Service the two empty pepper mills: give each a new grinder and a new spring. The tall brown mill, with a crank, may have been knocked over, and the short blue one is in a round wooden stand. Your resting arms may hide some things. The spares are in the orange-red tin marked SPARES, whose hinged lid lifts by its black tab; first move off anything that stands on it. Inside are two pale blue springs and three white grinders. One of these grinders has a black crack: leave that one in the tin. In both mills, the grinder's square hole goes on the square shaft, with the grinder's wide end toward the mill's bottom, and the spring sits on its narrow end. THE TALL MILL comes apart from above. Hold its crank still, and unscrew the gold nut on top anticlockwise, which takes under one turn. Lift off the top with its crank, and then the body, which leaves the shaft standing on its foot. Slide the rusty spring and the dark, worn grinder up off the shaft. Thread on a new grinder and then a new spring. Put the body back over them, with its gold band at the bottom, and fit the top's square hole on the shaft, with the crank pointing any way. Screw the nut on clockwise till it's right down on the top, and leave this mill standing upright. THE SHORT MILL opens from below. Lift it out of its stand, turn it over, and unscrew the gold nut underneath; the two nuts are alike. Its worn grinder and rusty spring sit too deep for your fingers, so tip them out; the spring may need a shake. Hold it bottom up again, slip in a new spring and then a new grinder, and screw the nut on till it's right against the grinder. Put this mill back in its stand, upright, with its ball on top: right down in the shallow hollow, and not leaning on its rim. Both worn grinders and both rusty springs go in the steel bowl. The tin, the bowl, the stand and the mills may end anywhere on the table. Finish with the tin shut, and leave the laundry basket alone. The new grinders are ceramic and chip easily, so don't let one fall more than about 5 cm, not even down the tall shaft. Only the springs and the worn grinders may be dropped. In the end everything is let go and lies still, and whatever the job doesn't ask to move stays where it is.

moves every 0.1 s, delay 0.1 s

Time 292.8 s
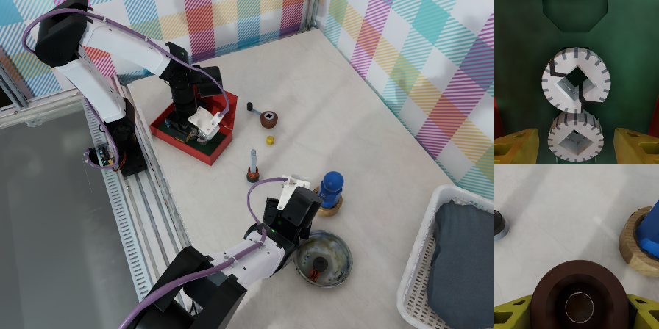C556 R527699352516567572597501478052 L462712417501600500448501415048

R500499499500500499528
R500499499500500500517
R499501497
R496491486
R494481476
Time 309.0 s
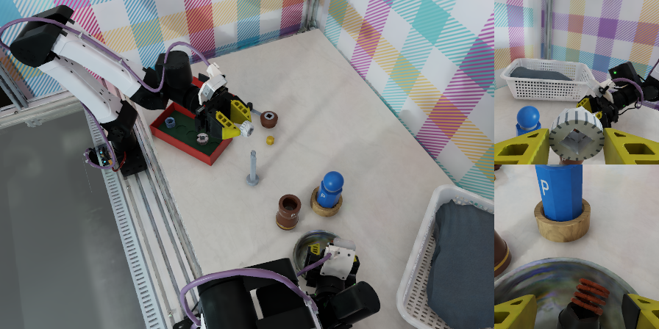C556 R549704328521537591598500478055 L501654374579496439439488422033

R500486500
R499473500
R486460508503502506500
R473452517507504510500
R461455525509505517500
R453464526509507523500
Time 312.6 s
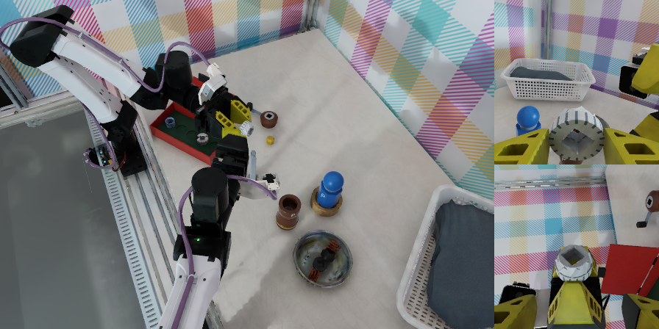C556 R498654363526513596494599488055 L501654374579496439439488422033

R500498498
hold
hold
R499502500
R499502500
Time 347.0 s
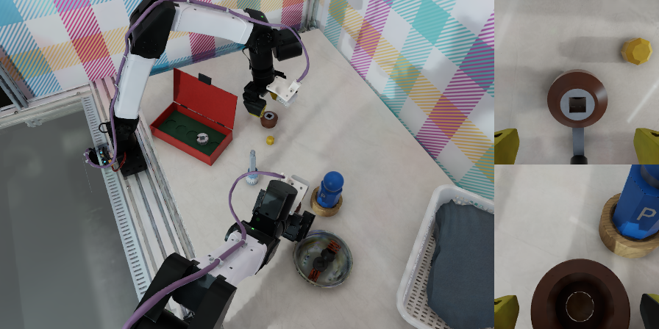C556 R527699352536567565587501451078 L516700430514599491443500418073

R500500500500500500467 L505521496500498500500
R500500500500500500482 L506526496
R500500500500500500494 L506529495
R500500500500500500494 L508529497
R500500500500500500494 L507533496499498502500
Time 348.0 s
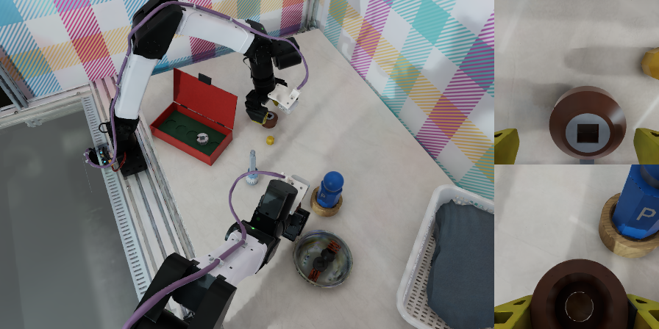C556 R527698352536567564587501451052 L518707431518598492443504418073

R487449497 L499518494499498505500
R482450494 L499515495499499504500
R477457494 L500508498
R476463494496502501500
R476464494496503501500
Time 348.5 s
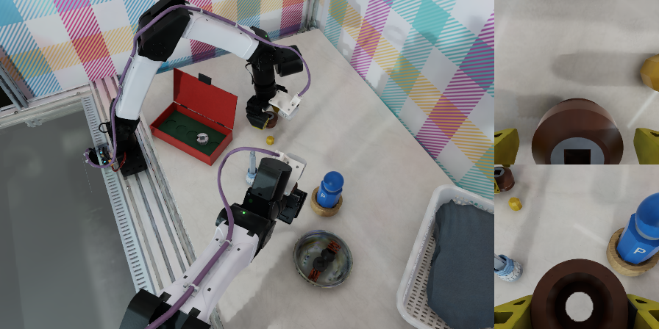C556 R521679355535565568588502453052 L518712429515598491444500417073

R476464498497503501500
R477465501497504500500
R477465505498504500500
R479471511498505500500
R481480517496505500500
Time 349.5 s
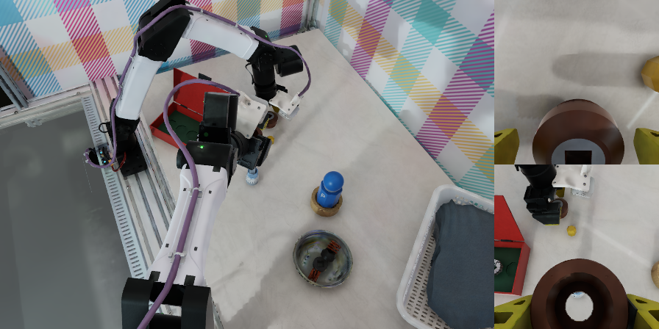C556 R503660374533566567588503453052 L518712429515598491445500417073

R502496511498504498500
R503497505498503498500
R504501502498502498500
R505504500498502498500
R505506501498502498500
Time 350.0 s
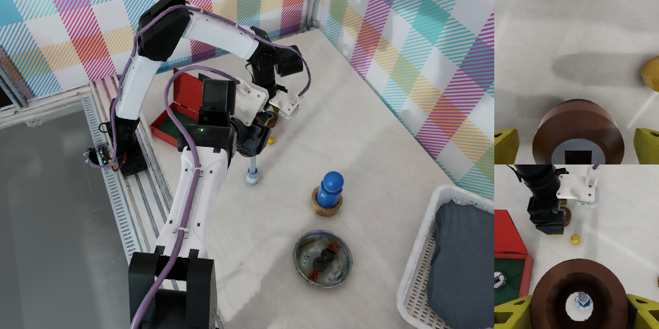C556 R503659379534567566588503452052 L518712429515598491445500417073

R506506502498502498500
R506505503499502498500
R506503504500502497500
R506501504501502497500
R506498503502502497500
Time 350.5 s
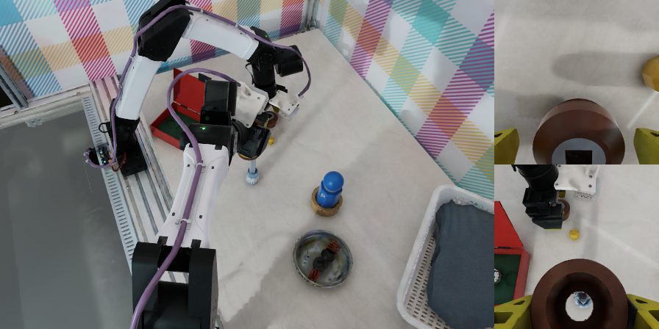C556 R503663380533569564588502452052 L518712429514599491445500417073

R506496502502502497500
R505495502502502497500
R505496501502502497500
R505496501502502497500
R505496501502501498500
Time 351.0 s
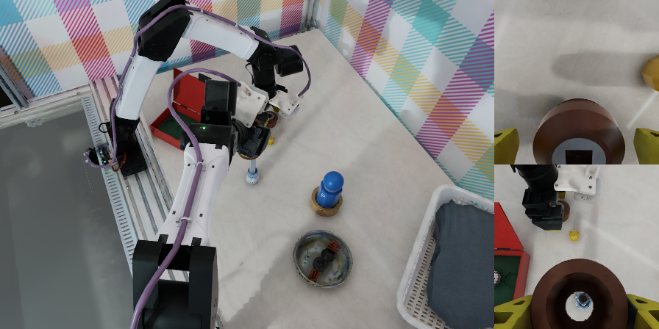C556 R504663380534568565588502452052 L518712429514599491445500417073

R503498500
R502499499
R502500498
R501501498
R501501498
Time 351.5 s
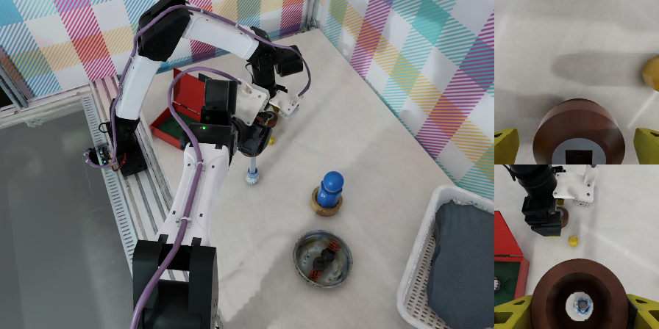C556 R505662381536567565587502451052 L518712429514599491445500417073

R501501498
R501502498
R501502498
R500501498
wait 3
R500506499
R501513499
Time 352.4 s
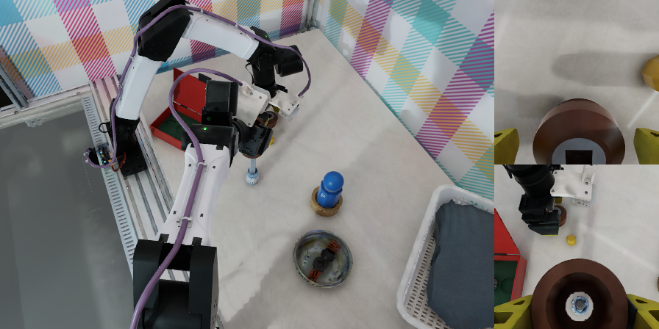C556 R505663381536567565587501451052 L518712429514599491445500417073

R501519499501500500500
R500516501
R500510503505500499500
R499501505505500499500
R499499505505500499500
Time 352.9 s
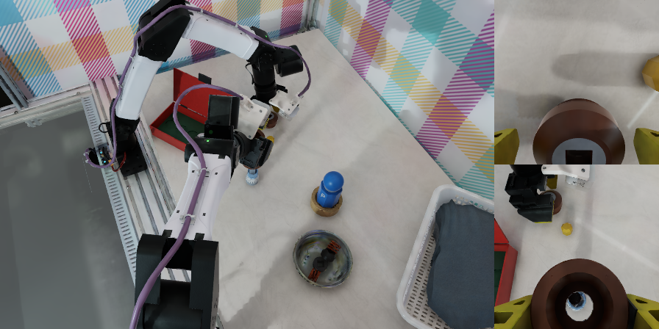C556 R505673379536568563587500451052 L518712429514599491445500417073

R500497505505500499500
R499501504504500500500
R499503502503500500500
R499503502504500500500
R499503502504500500500
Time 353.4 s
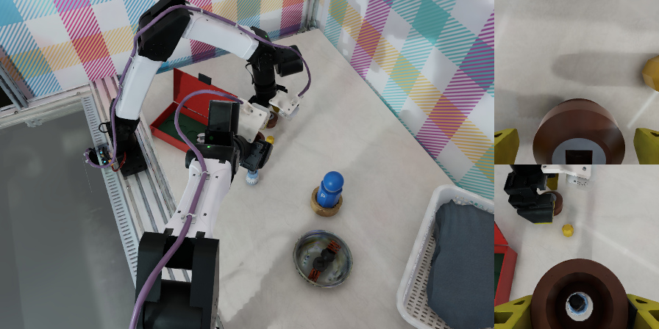C556 R505675380536566565587501451052 L518712429514599491445500417073

R499500503503500500500
R499495503503500500500
R499492504503500500500
R499493503
R499494503
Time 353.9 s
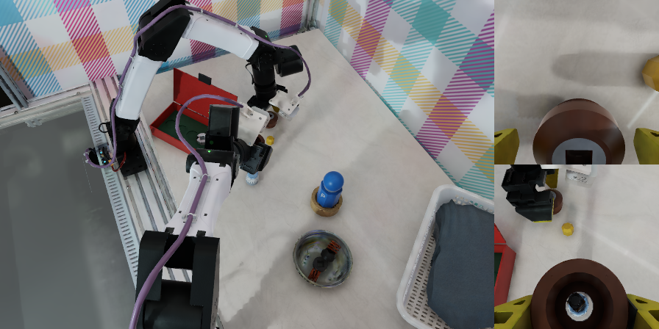C556 R505676380536566566587501451052 L518712429514599491445500417073

R499494503
R499494503
R499494502
R499495502
R499495502
R500495502
R500495502
R500495501
R500495502
R500496501
R500496501
R500497501
R500497501
R500498500
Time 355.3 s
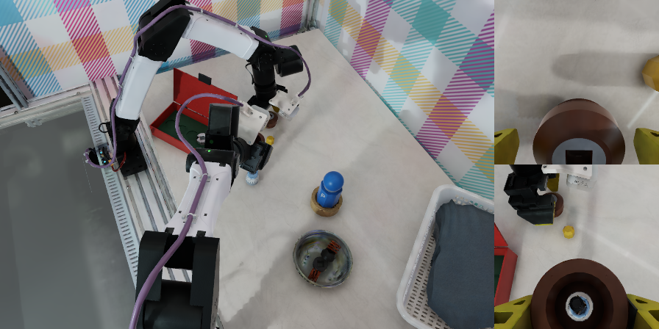C556 R505675380536565567587502451052 L518712429514599491445500417073

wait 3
R500502499
R500502499
R500502499
R500502499
R500507500
R500512500497500500500
R500517501496500500500
R500521501495500501500
R500526501494500501500
R500530501494500501500
R500534501494500501500
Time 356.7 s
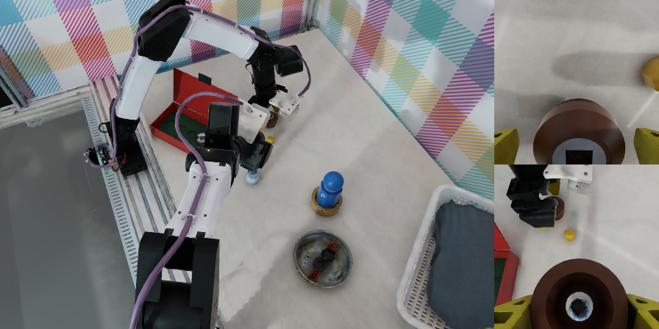C556 R505674381536564567587502451052 L518712429515599491445500417073

R500537500495500501500
R500540499494500501500
R499542498494500501500
R499541498494500501500
R499541498494500501500
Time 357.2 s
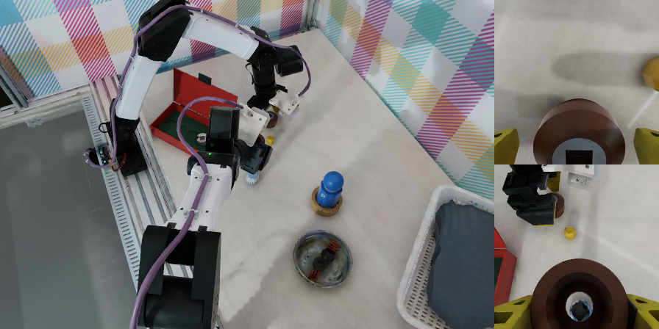C556 R506679381537564568587502451052 L518712429515599491445500417073

R500540498495500501500
R500540498495500501500
R499541497495500501500
R499540497494500501500
R499540497494500501500
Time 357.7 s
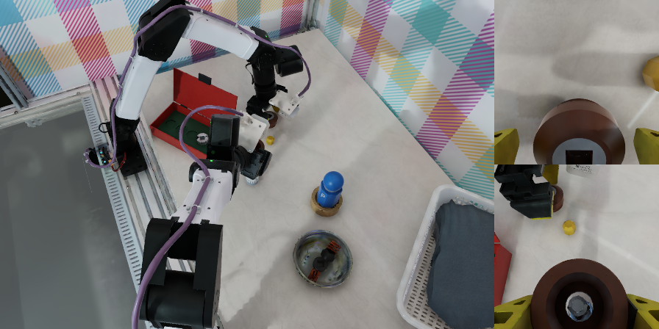C556 R506685382537564568587502451052 L518712429515599491445500417073

R499540497495500501500
R499539496495500501500
R500538496494500501500
R500536496494500501500
R499535496495500501500
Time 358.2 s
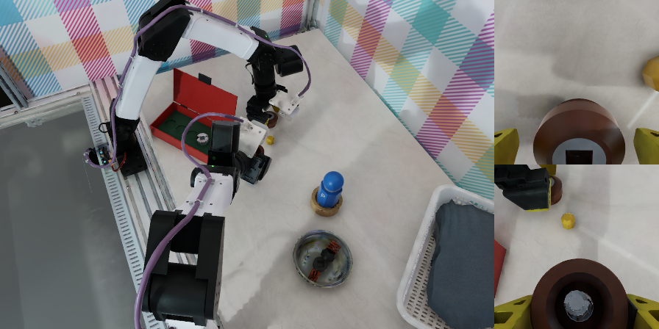C556 R506689382537564568587502451052 L518712429515599491445500417073

R499536495495500501500
R499537494494500501500
R499534494494500501500
R499531494494500501500
R499531493493500501500
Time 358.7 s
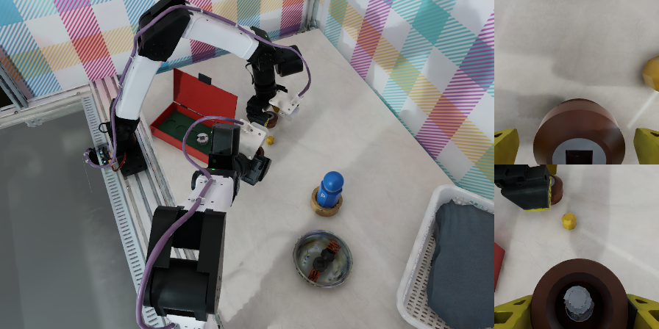C556 R506691383537562569587503451052 L518712429515599491445500417073

R499531492493500501500
R499531492492500501500
R498532492492500501500
R498531491492500501500
R498530488491500501500
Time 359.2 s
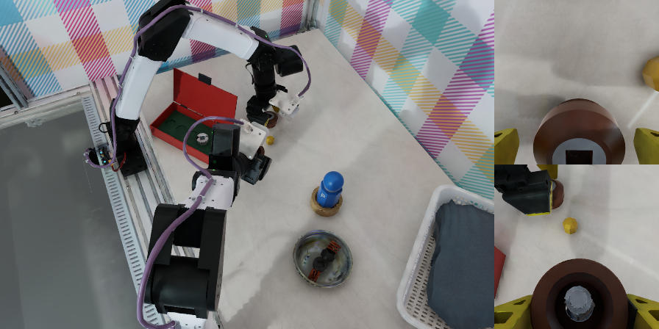C556 R506691384537560570587504451052 L518712429515599491445500417073

R498530486490500502500
R498530485489499502500
R497530485488499502500
R496530485488499502500
R496530485488499502500
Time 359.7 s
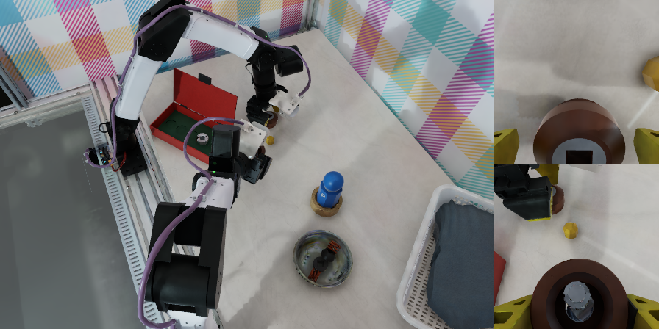C556 R506691385538559572587504450052 L518712429515599491445500417073

R500500500500500500500
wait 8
R499500500498500500500
R499499500496500501500
R500499500495500501500
R501498500493500501500
R500497500493500501500
R500496499492500502500
R500495499492500502500
R500489501494499502500
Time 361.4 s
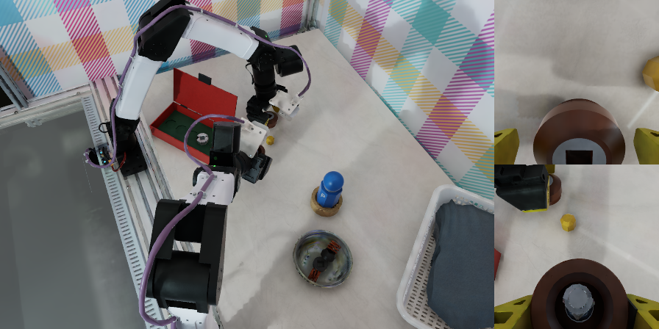C556 R506694384537566565587500450052 L518712429515599491445500417073

R500481505
R501479507
R501479507503500500500
R501479508504500500500
R501478509505500500500
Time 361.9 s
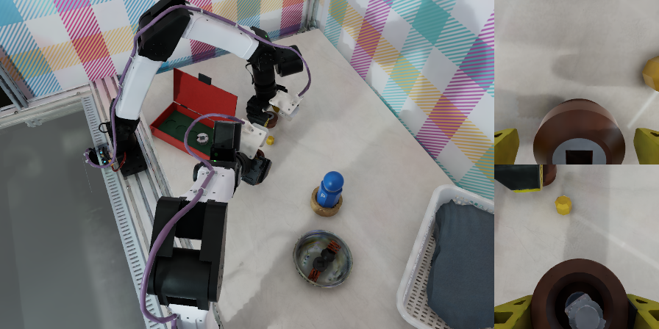C556 R506695383537570561587498450052 L518712429515599491445500417073

R501480509505500500500
R501483507505500500500
R501488504504500500500
R500491502
R500492501
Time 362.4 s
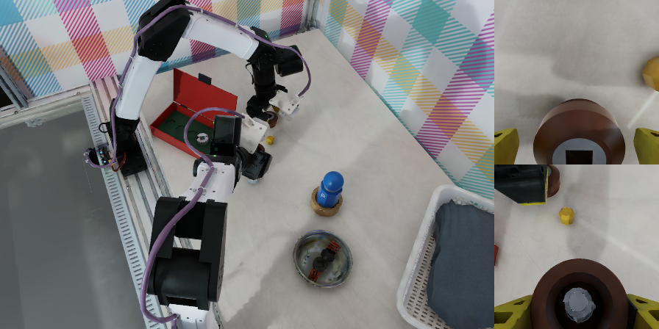C556 R506692385537569563587499450052 L518712429515599491445500417073

R500492501
R500492501
R500492501
R501494501
R500496501
hold
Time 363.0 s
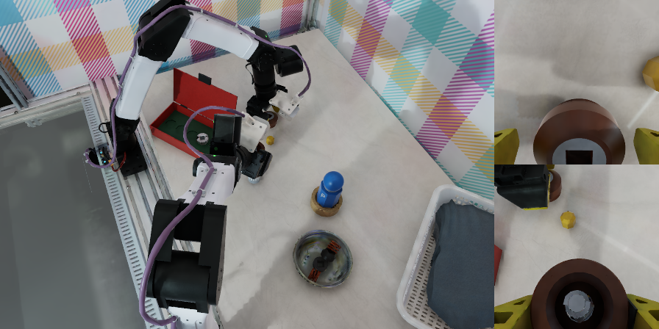C556 R506690385537568564587500450052 L518712429515599491445500417073

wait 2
R500502501
R500503502
R500505502
R499507503
R499507502
R499508502
R499508501
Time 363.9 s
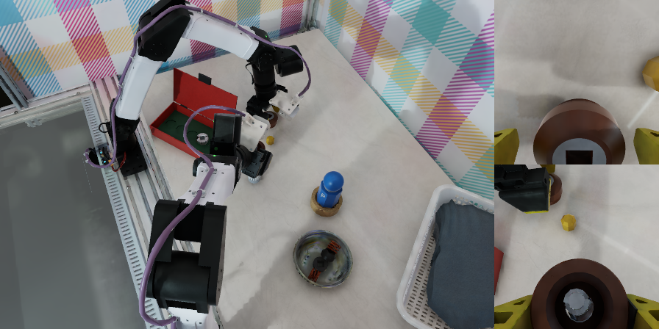C556 R506690385537567565587501450052 L518712429515599491445500417074

R499509501
R499509501
R499509501
R499509500
R499510499
R499511498
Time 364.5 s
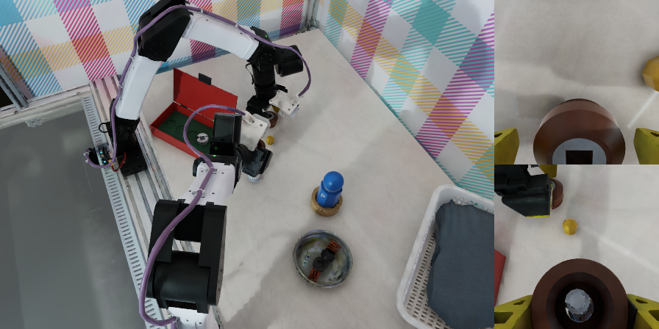C556 R506689386537566566587501450052 L518712429515599491445500417074

R500512497497500500500
R500511497496500500500
R500509497497500500500
R500505498
R500502498
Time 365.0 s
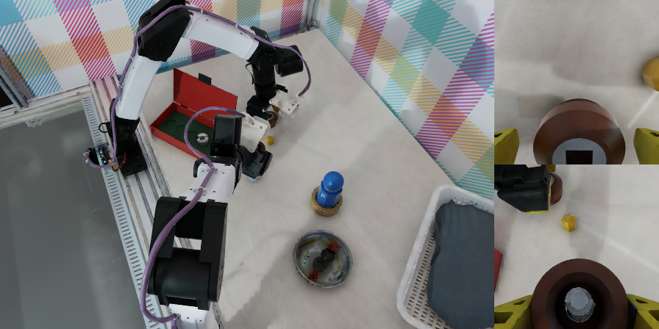C556 R506691386537567565587501450052 L518712429515599491445500417074

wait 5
R500501498
R500500497
R500500496
R500500495
R500500494
R500498495
R500496496
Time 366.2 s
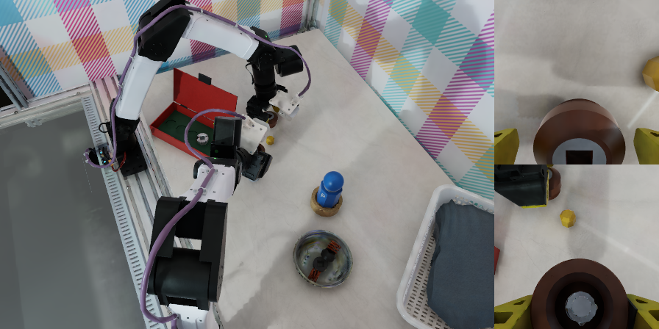C556 R506693385537568564587500450052 L518712429515599491445500417074

R500494497
R500494498
R500494498
R500494498
R500494498
R500494498
R500493499
R500493499
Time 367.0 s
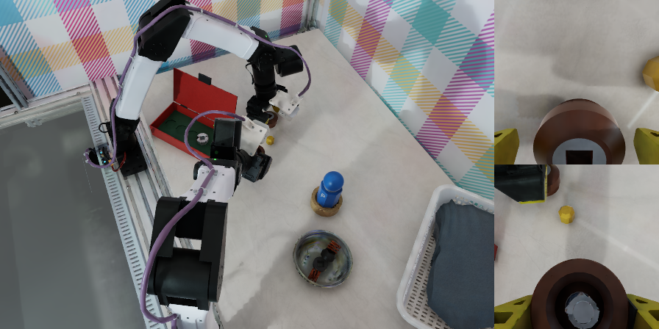C556 R506693384537568564587500450052 L518712429515599491445500417074

R500494499
R500497500
hold
hold
hold
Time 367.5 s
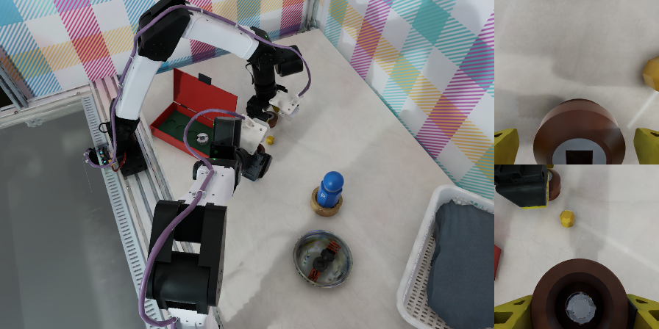C556 R506691384537567564587500450052 L518712429515599491445500417074

R500502500
R500503499
R499505499
R499507499
R500507501
R500507502
R500508504
R500509505
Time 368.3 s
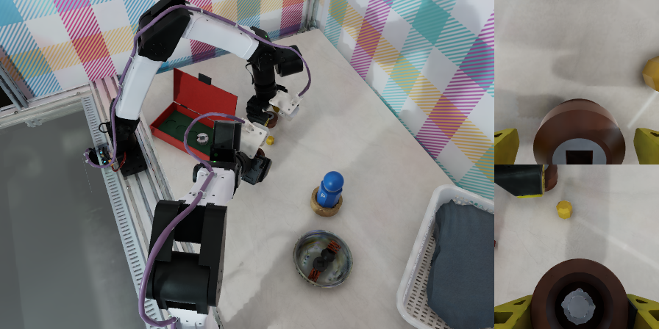C556 R506694382536569563587500450052 L518712429515599491445501417074

R500510506
R500512506
R500512506
R500514507
R500517507
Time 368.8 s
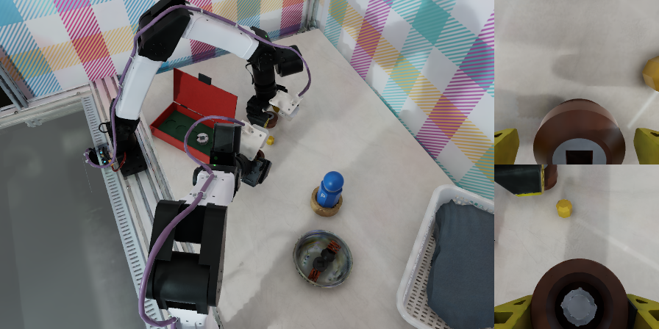C556 R506695382537568564587500450052 L518712429515599491445501417074

R500516507
R500515506
R500512506
R500511506
R500510506
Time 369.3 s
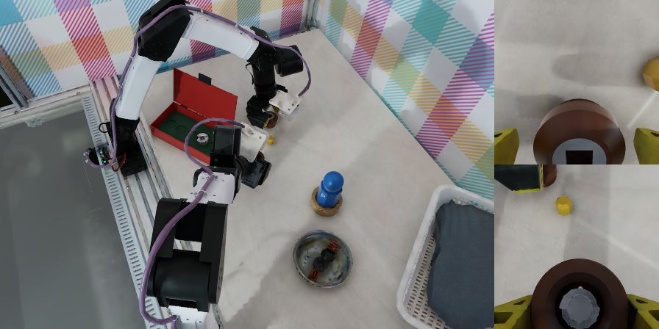C556 R506696382537568564587500450052 L518712429515599491445501417074

R500510506
R500509505
R501505504
R501500503
hold
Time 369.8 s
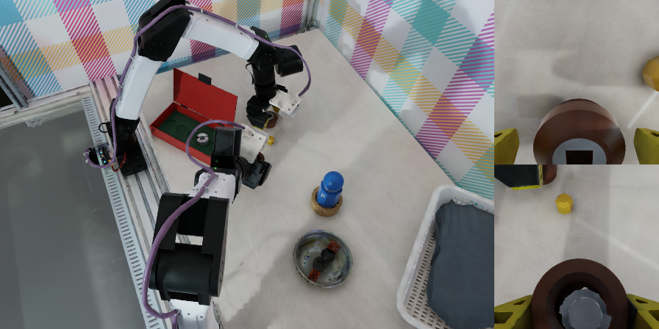C556 R506699383537567564587500450052 L518712429515599491445501417074

hold
hold
R500500500500500500528 L500500500500500500468
R500500500500500500528 L500500500500500500468
R500501499499500500517 L500500500500500500484
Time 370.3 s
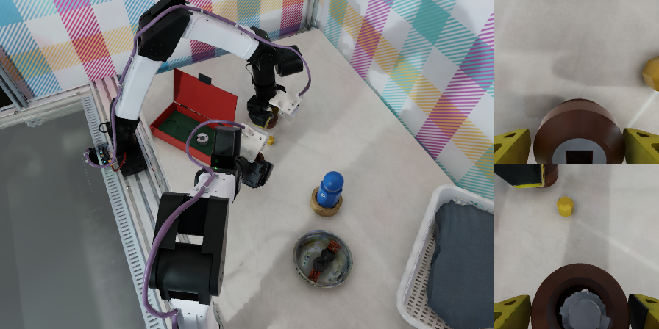C556 R506698384537566565587501450070 L518712429515599491445501417055

R499502497 L500500500500500500492
R494493488 L500499500500500500492
R488483478 L500499500500500500492
R483476470
R479468466497500498500
R481473473493500492500 L500485500
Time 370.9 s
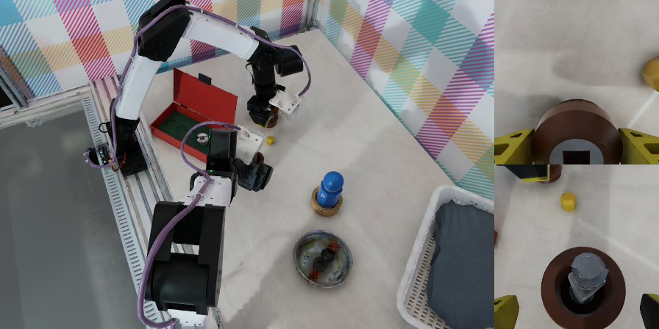C556 R502693380536566566588500452079 L518712429515599491445501417051

R484485476487499486500 L500470500
R488497480484499484500 L503457495500497500490
R492495484484499483500 L502450490499494500490
R495490489487500483500 L500448485499492501490
R499492491489500486500 L495459485499493502490
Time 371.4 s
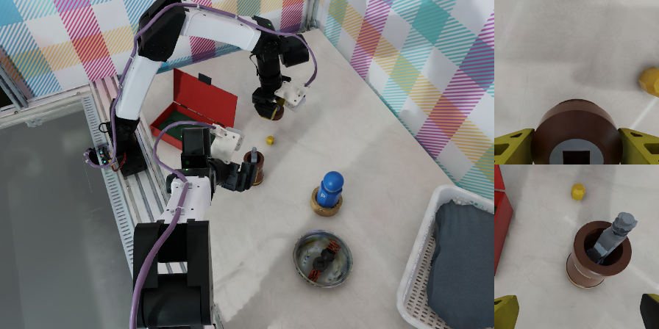C556 R495690375542567561589484456079 L523703429517598491446502416051

R498496490488500486500 L493457482499491502490
R497499489486500485500 L492455480499488502490
R494497490486499484500 L495448477499487501490
R496496491488499487500 L495454481500489500490
R497495490488499486500 L491457478500487500490
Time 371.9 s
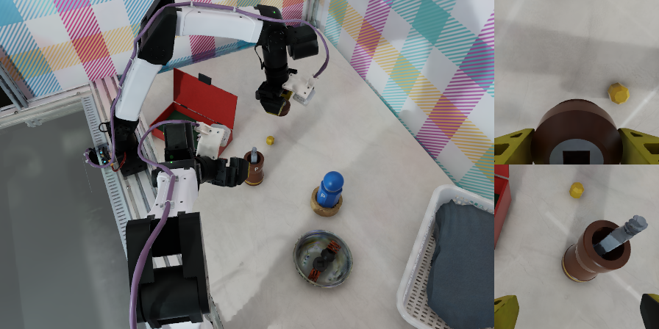C556 R490689375551566556586466462079 L526689421518598491453501412051

R498495490487500485500 L486460475500485501490
R494495490486499483500 L486455470500484500490
R496496490488499486500 L489457476500487498490
R498496489487499485500 L487458474500485497490
R498495489487499484500 L483461472500483498490
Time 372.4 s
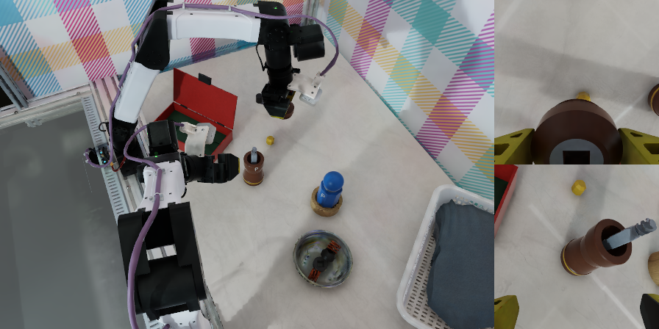C556 R487688374558564551582452468079 L526680410518598492464499407051

R495493490486499482500 L481461466500481498490
R497494489488499485500 L484465472500485497490
R498494488487499484500 L481469473500483496490
R499493488486499483500 L478473474500480496490
R495492489485499482500 L474477469500478497490
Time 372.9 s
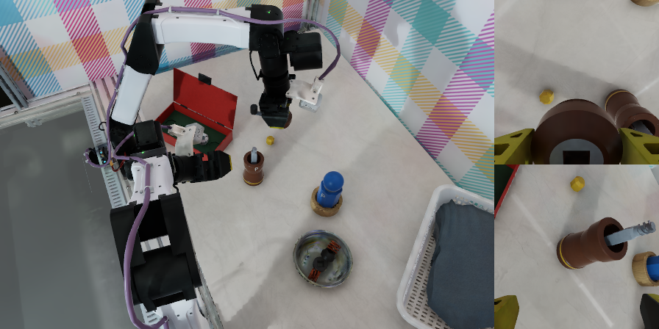C556 R484688373564560548576439476079 L522674398519598494477498403051

R497493489488499485500 L478482476500482498490
R498493487487499483500 L474489478500481498490
R498492486486499481500 L469496482500478498490
R496491488485499480500 L467498483500477497490
R494491487484498479500 L475499486500479494490
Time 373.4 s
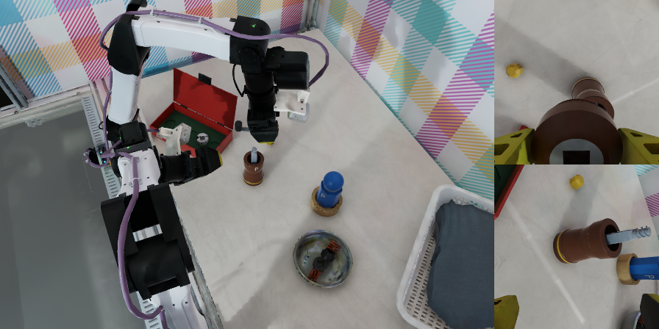C556 R478687373571555544566426486079 L511675385515599498497498400051

R495489486484498478500 L485501492499482492490
R498489485485499479500 L490503500500484492490
R497488486485498478500 L497498503500488492490
R497487486485498478500 L501492502500492492490
R497487486486498479500 L502487501500495492490
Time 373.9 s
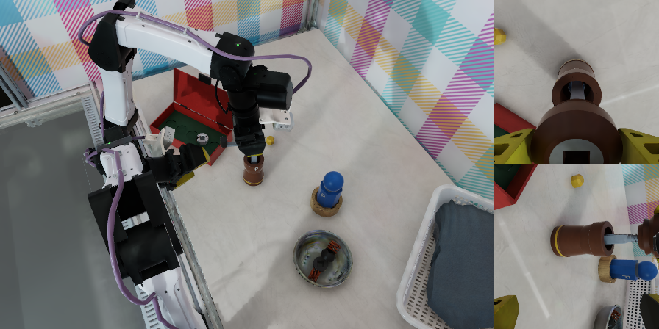C556 R473687372578547541551414500079 L506679382517599500511498401051

R500487487489499483500 L500487502501496493490
R502487487489499483500 L498488503501497494490
R502486489489499483500 L498488503501497495490
R499486490489499482500 L498489503500498495490
R497486489488498482500 L499494502500498497490
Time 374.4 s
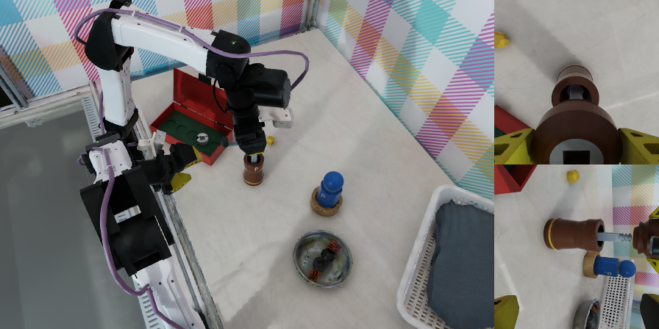C556 R470687371583541539541409509079 L506676382522598500513497401051

R499486489489498483500
R503486489473491478500 L501502500
R506485490456484472500 L501503499
R506486492441479467470 L501502500
R505487493433475464470 L501502500
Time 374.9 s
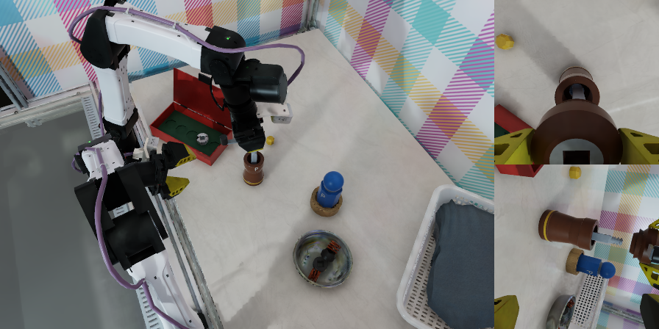C556 R469687370585537538526409531072 L506675383524597501515497401051

R505488493429474462485 L501502499
R505488493426473461500 L500502500
R505489493425472461500 L501502500
R504489493424472461500 L501502500
R504490493443479469500 L501502500
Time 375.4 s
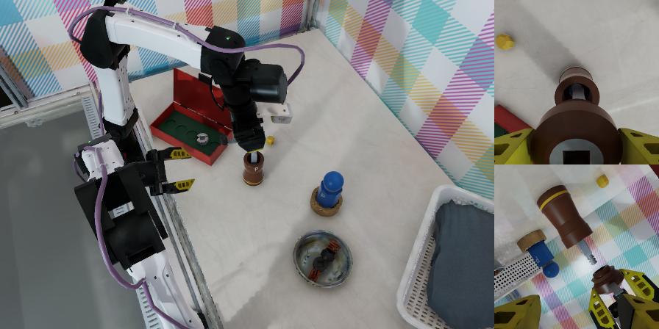C556 R469686370585536538476462590050 L506675383524597501515497401051

R504490493462486477500 L501502500
R504490493476492484500 L500502500
R504490493484495487500 L500502499
R504490493488496489500 L500502499
R504490493490497490500 L500502500
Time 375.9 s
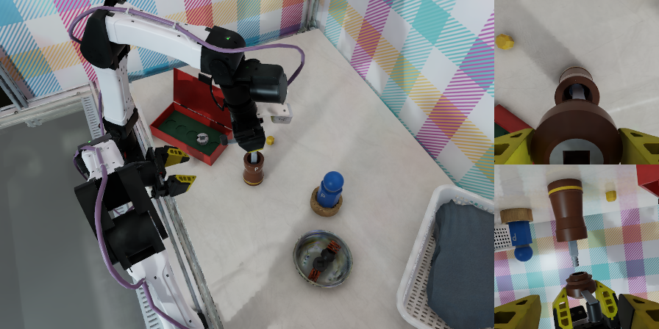C556 R469686370586535538464488593050 L506675383524597501515497401051

R504491493491498491500
R504493493492499493500
R504495494493500495500
R503497495495500496500
R503498496496500498500
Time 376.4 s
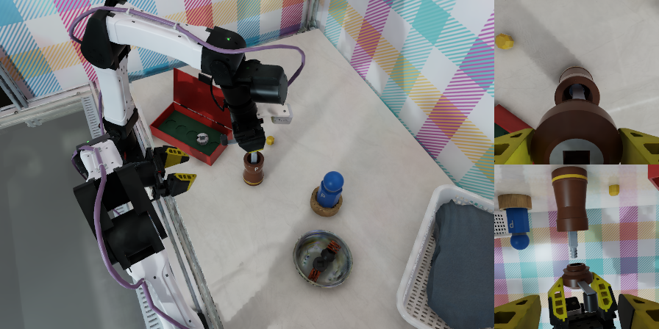C556 R470684369587532538461496592050 L506676383523597501515497401051

R502499497
hold
hold
hold
hold
